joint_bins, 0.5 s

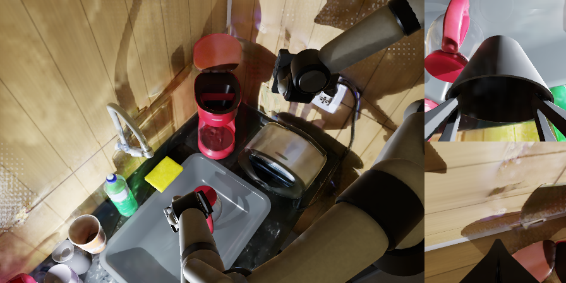R joints -142 16 -115 -109 -21 -42 -86, 353 -156 519, 55 -80 -25, -7 25 -96, 0. L joints -62 65 -87 -106 -95 -30 -16, 380 224 202, 33 -13 -94, 37 93 1, 70. Camera 114 440 1064, 35 -43 -83, -78 -62 0

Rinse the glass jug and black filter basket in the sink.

128 128 128 128 128 128 128 0 159 122 146 153 103 135 146 241
